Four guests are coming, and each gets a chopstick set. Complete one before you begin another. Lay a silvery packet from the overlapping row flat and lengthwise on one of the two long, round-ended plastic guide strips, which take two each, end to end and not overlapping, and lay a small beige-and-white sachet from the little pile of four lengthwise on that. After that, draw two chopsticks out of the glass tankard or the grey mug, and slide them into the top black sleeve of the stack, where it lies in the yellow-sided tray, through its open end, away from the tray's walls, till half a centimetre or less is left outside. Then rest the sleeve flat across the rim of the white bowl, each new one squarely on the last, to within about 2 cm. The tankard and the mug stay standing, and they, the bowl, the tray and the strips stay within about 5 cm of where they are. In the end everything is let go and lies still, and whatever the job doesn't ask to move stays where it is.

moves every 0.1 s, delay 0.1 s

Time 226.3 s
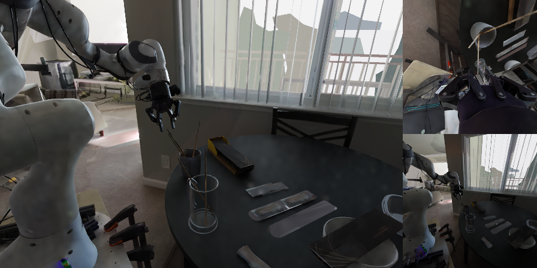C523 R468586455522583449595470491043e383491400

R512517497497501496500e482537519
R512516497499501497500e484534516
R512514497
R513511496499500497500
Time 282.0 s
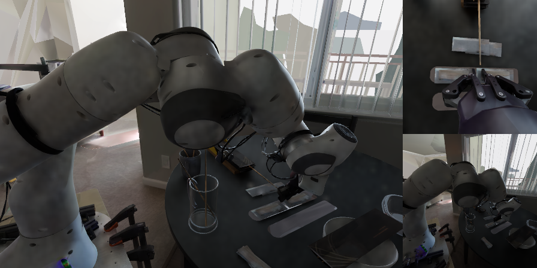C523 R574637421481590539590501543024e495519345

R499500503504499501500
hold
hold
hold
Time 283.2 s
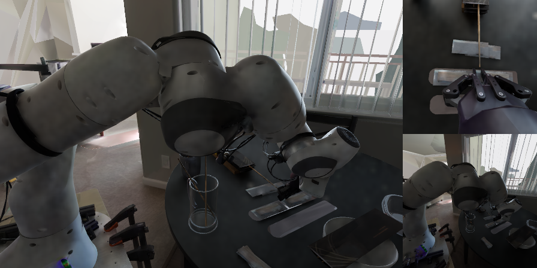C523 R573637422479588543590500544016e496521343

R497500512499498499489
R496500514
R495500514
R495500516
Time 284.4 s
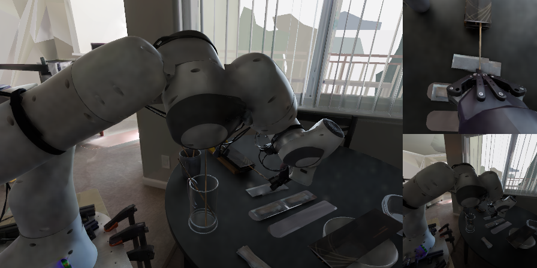C523 R568636434475587542587501549000e496521349

R497501507498503498500
R496500507498503498500
R496500507497503498500
R496499507496503497500
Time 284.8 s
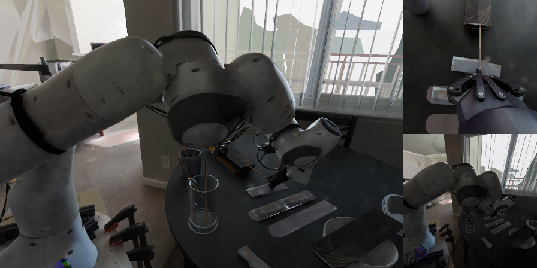C523 R567636436476587542587501548000e496521350

R498499504496503497500
R499500501496502497500
R499500498496502497500
R500500496497502497500
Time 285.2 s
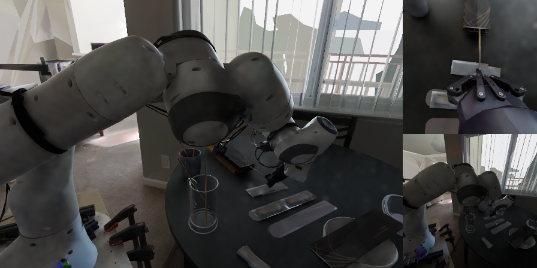C523 R566636439476588542588501548000e496521351

R500500495497502497500
R500500495497502497500
R499501495496502498500
R499501495497501498500
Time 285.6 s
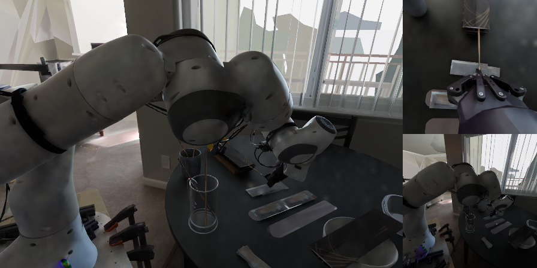C523 R566636439477588542588500547000e496520351

R499500497
hold
hold
hold
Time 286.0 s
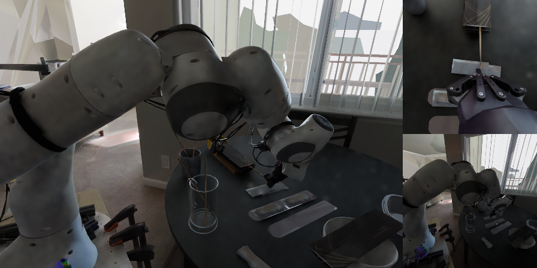C523 R566635438479589540589500546000e495518351

R501502501
R501502501
R501501501
R502501501
R502501501
R502501501
R502501501
R502501501
R502501501
R502501501
R502501501
R501501501
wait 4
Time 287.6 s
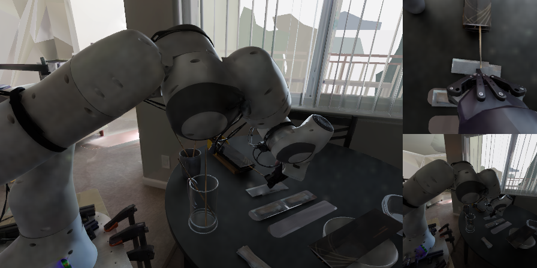C523 R566636437479589540589500546000e495518351

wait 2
R501499497501498501500
R502499493502497502500
R503500493502497502500
R503500493502497502500
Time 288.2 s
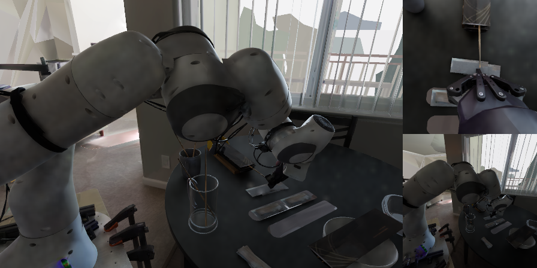C523 R567636437479589540588500547000e495519351

R502499496502498502500
R500498499
R498497502
R496497504
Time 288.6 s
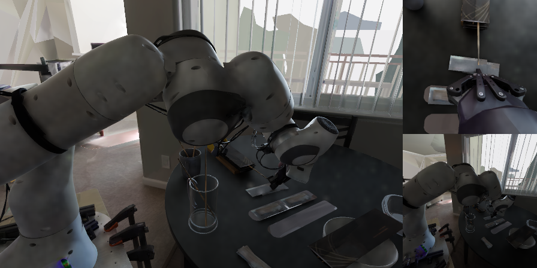C523 R569637437479589540588499547000e496521351

R494497506499498501500
R493496507497498500500
R491496510495499499500
R491495511493500498500
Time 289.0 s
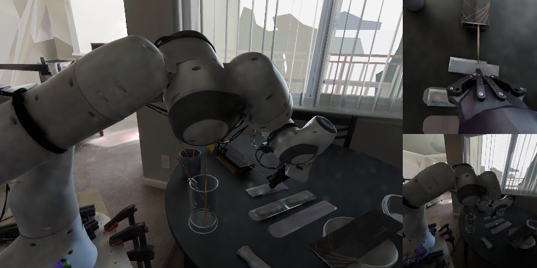C523 R568637439479589540587499549000e496521352

R491494511490500496500
R491494510489501495500
R490493510488501494500
R489493509487502494500
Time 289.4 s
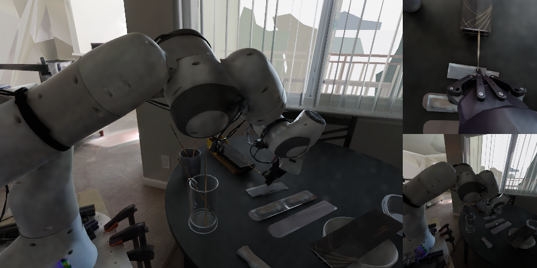C523 R566637444481592534587499550000e495520357

R489494506488502495500e492483514
R489494503489502495500e494486508
R491494500491502496500
R492495496494502498500
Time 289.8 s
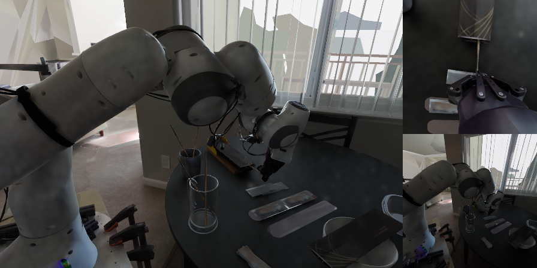C523 R564636449487596524587499550000e493518363

R491494497495501498500
R490494498494501498500
R490493499494501498500e497491498
R490494499494501498500e498492497
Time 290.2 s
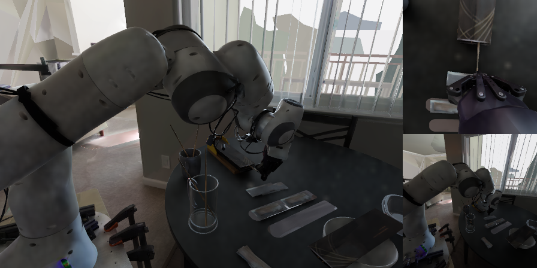C523 R563636450489597521587499550000e493517365

R490494498494502499500
R490495496496502501500
R491496494497501501500
R492496493498501502500
